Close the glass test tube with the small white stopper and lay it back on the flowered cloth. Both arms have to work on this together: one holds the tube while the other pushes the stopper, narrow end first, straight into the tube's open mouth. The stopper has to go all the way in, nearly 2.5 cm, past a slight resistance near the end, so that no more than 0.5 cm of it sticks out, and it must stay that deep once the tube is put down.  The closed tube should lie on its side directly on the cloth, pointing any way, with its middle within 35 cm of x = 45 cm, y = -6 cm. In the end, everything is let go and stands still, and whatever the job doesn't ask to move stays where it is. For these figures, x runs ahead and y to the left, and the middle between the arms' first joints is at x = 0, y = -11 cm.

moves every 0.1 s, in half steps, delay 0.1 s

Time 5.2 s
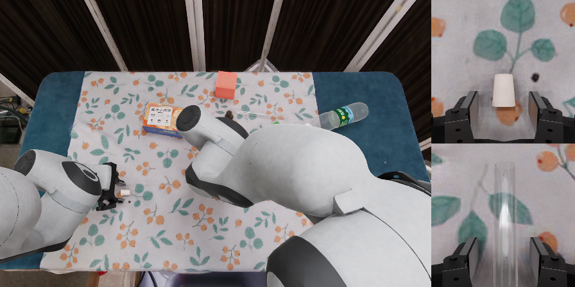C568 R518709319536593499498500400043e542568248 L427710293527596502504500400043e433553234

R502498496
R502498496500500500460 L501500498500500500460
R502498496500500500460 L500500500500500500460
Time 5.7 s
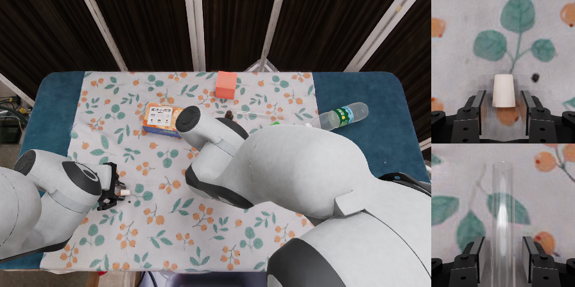C568 R518709318536593499499500400027e542568247 L427710293527596502504500400024e433553234

R503500503500500500478 L500500500500500500481
R503500503500500500481 L501500498500500500485
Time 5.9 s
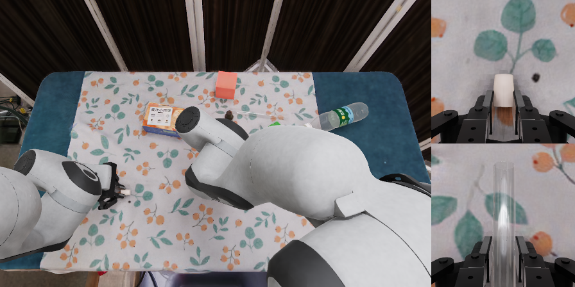C568 R518709318536593500499500400019e542568247 L427709293527596502504501400015e433553234

R501500503500500500481 L501500498500500500485
R501500503500500500481 L501500498500500500485
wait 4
R501486503 L501492498
R499472502 L501486498
R492432499500492511490 L504466500
R483394495499484522490 L508446501
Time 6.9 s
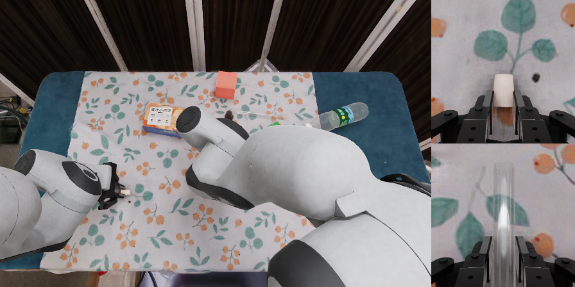C568 R518708318536593500498500400019e542568247 L427709293527596502504501400015e433553234

R470376484494446528490 L520424509
R465370476491412531490 L535408511
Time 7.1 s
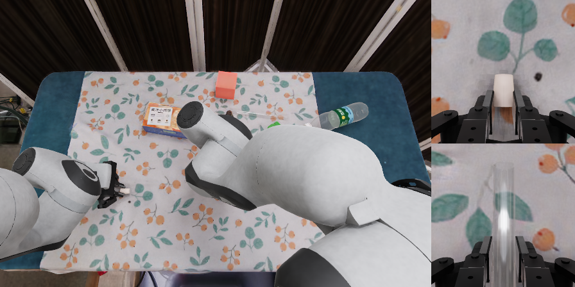C568 R516702320531595502504501400019e544564244 L427707294526596502503501400015e432552232

R465394465490384522490 L552406512497498497490
R468418459493372512490 L562408512495500496490
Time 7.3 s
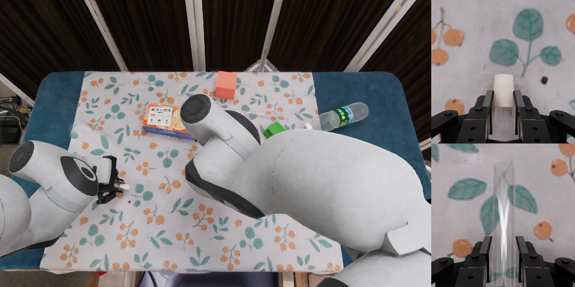C568 R513693321522597506526500403019e547559238 L429702297526597503502502400015e432551228

R470444458496366505490 L569420513495502496490
R469458460496364500490 L571428518495504496490
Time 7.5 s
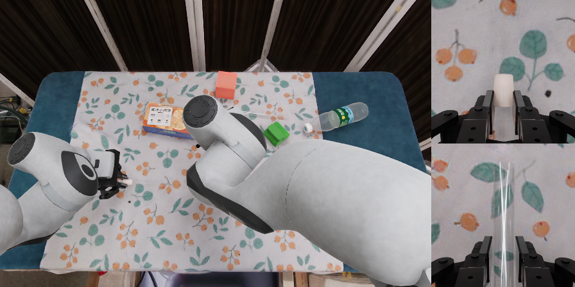C568 R510688319516598512556501417019e549555232 L433696299526596503501502400015e432549224

R473468466496364498490 L573438523495506496490
R475470472498364499490 L575446529493506495490
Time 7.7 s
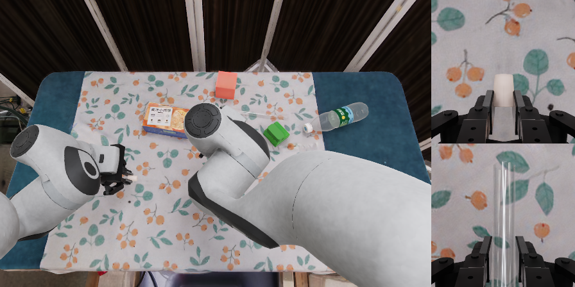C568 R507685317511598516581500441019e549553229 L438692301527596503499503400015e433548221

R478474475503364499490 L578454532493508495490
R481476478507364499490 L577458534493508495490
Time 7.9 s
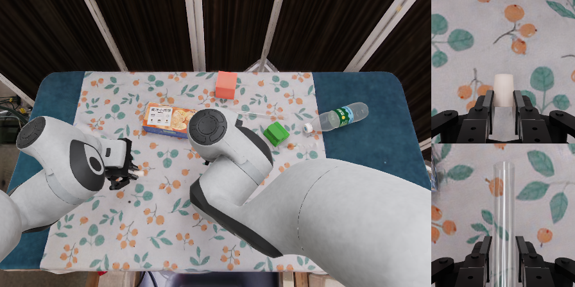C568 R505684316505598519596501472019e550552227 L444689304529596502497503400015e433547220

R485480480511372500490 L578464537493510497490
R490482483509406500490 L553476523492506499490
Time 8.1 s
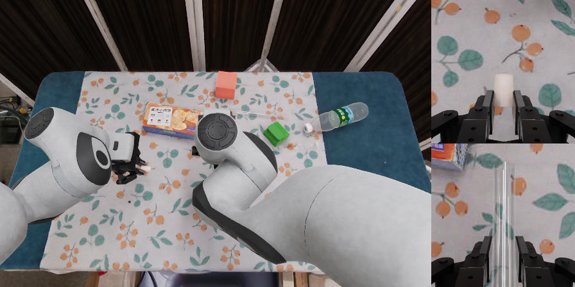C568 R503683315497598521600502505019e552551225 L450686307531595502494504400015e434547220

R492484483511408500490 L551482527492508499490
R491486485513412501490 L555488529492510499490
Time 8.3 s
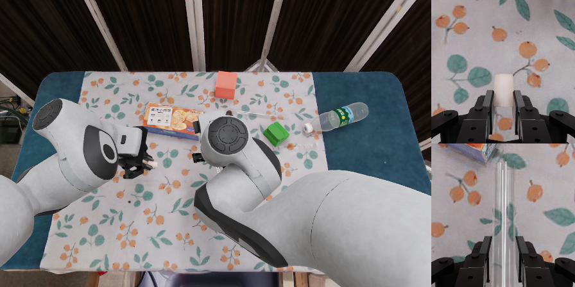C568 R502683314491597522596502529019e553551225 L455684309532595501491504400015e435548220

R492486488512428503490 L542492523491508500490
R494488489512422503490 L552490530491510500490
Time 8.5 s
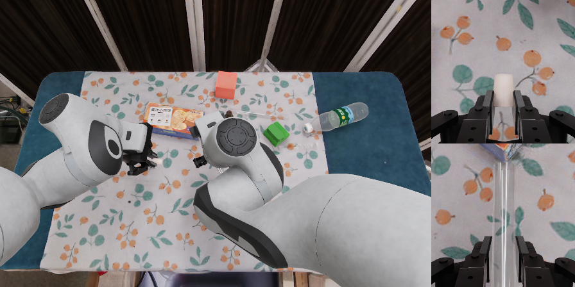C568 R501682314486596522587502549019e554551224 L458683311532595500488504401015e436548222

R493490490513414506490 L556492531491512500490
R489492491511402509490 L561490536492514499490
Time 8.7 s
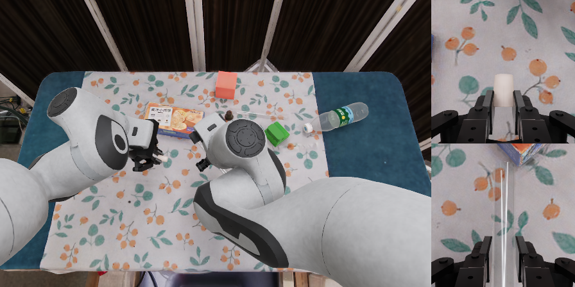C568 R501682313482596522580501560019e555550224 L461682313533594499486504401015e437549223

R488496493509406510490 L555494533492516499490
R486498496503414512490 L549496528492516499490
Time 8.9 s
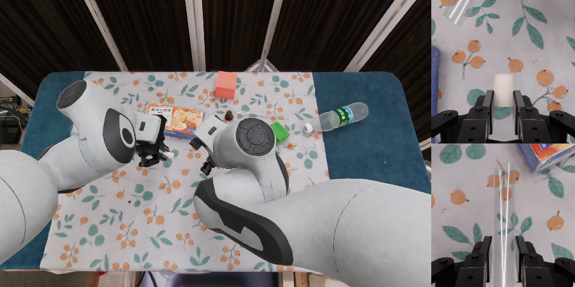C568 R501681312476595520560498580019e559550224 L467682316534594497482504402015e438550226

R484500497500436511490 L530498520492514499490
R480496500498452510490 L518498513492514499490
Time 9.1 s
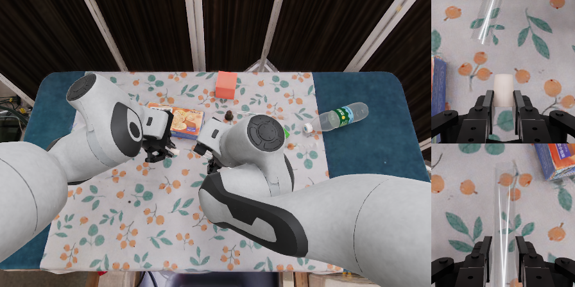C568 R502681312472594516543497590019e564552225 L471681318535594496479503402015e439551228

R479492504497468507490 L506498507493512501490
R479490502496480505490 L499496502493508501490
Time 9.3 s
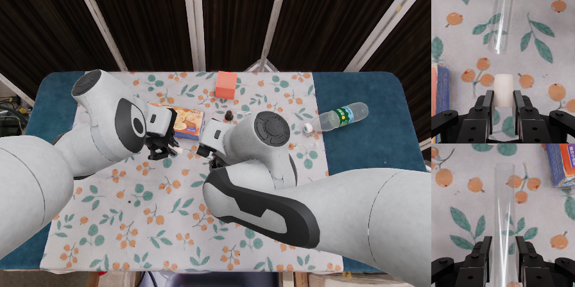C568 R501682311468594514534498594019e567553227 L473682319535593494476503403015e440552230

R484490502496486505490 L496496498495506502490
R486490502497490503490 L495494498495506502490
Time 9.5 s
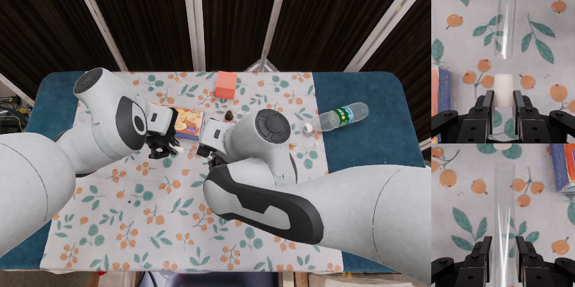C568 R501682311467594512531498595019e569553228 L473682320536593493475502403015e440552230

R488490501497490503490 L495494496495504502490
R490490502497492503490 L495494498
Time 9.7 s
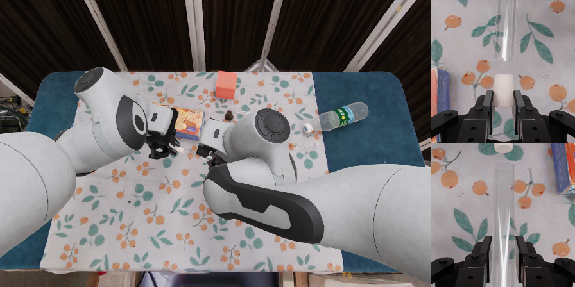C568 R500682311467594512530499595019e569554228 L473682319535593492474502403015e440552230

R492492503497494503490 L494496499
R495496502 L494500499
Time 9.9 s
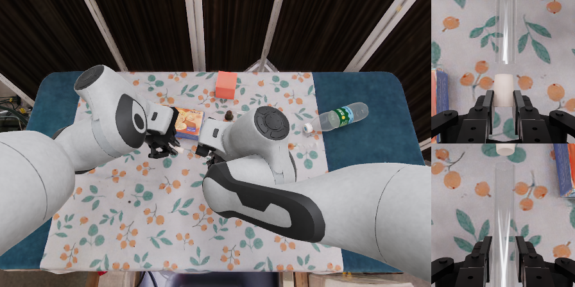C568 R500681311467594511528499596019e569554228 L473681319535593491473501404015e440552231

hold
hold
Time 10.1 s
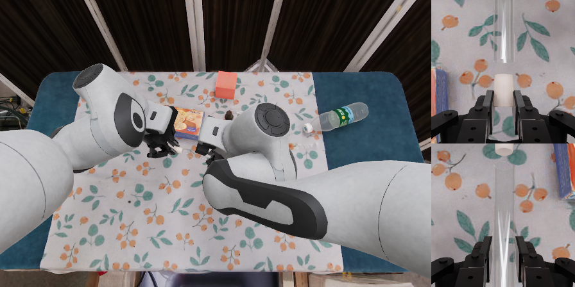C568 R499680312466594510527500596019e570554229 L472681319535593491472501404015e440552231

hold
hold
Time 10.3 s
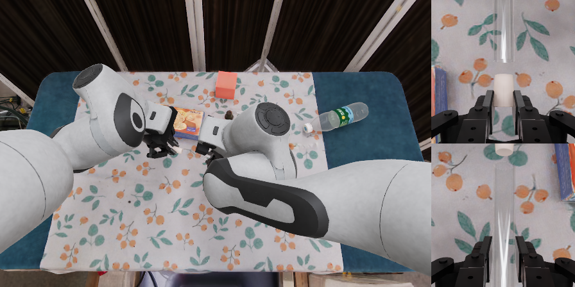C568 R499681312465593509527501596019e571554229 L472681319535593490473500404015e440552231

hold
hold
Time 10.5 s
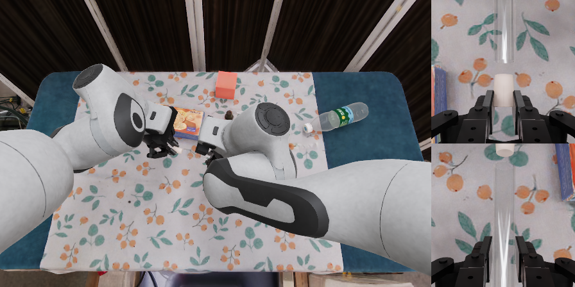C568 R499681312465593509527501596019e571554229 L472681319535593490473500404015e440552231

L505498498
L508500497
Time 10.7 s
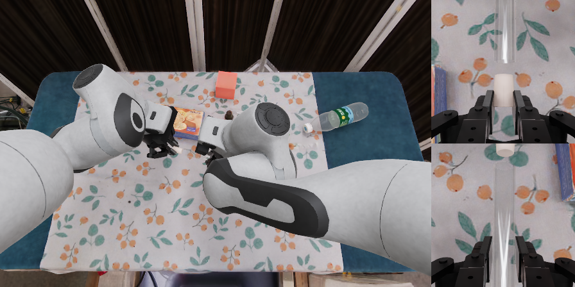C568 R499681312465593509527501596019e571554229 L472681319535593490473500404015e440552231

L511500496
L513500495
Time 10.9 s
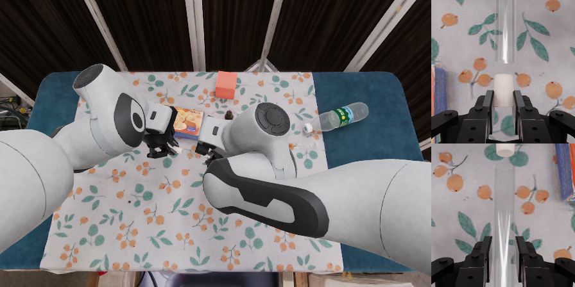C568 R499681312465593509527501596019e571554229 L472681319535593490474500404015e440552231

L511500494
L509500495
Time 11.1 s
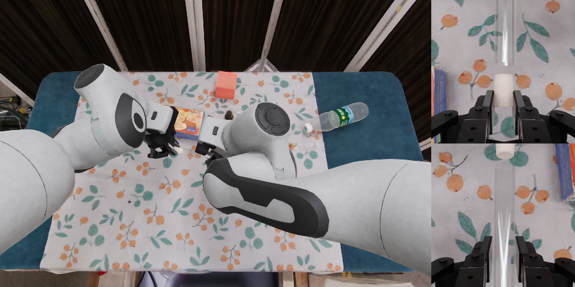C568 R499681312465593509527501596019e571554229 L473681319535593490473500404015e440552231

L506500496
L505500498
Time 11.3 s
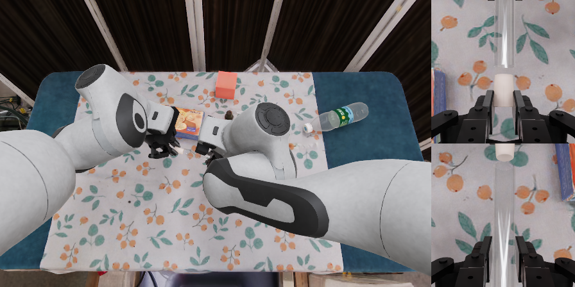C568 R499681312465593509527501596019e571554229 L473681319535593490473500404015e440552231

L505500498
L503500497
L503500497
hold
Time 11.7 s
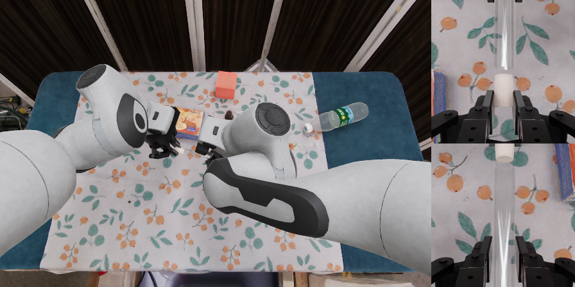C568 R499681312465593509527501596019e571554229 L474681319535593490473499404015e441552231

hold
hold
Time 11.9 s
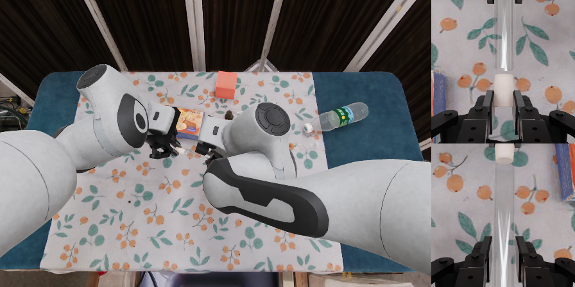C568 R499681312465593509527501596019e571554229 L474681318535593490473499404015e441552231

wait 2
L501502498
L508500497
L512500497
L512498497
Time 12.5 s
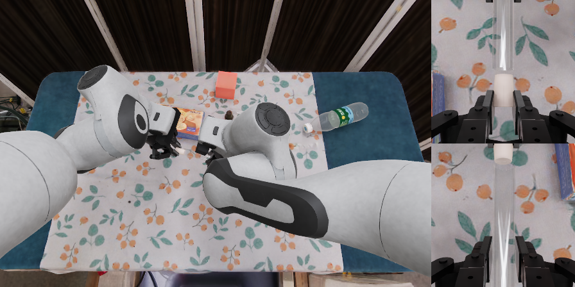C568 R499681312465593509527501596019e570554229 L474682318534593490473499404015e441552231

L514498498
L515498496
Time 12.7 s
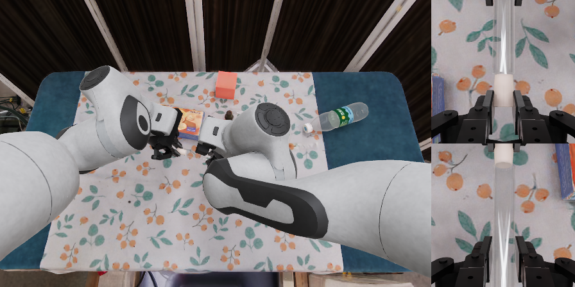C568 R499681312466593509527501596019e570554229 L475682318534593490473499404015e441552231

L515498496
R497498503 L519498496
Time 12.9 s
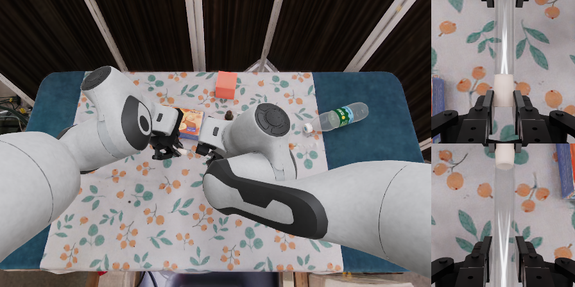C568 R499681311466594509527501596019e570554229 L475682318534593490473499404015e441552231

R497498503 L518498495
R495498502 L518498495
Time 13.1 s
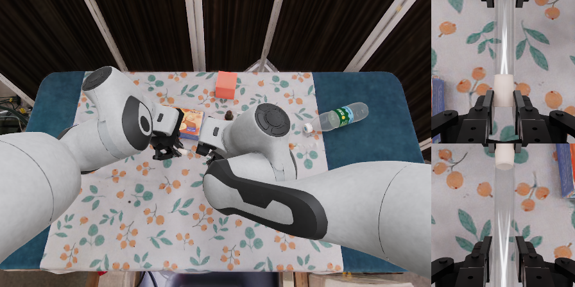C568 R500681311466594509527500596019e570554229 L476682318534593490473499404015e441552230

R495498502 L512498497
R495498502 L508498497
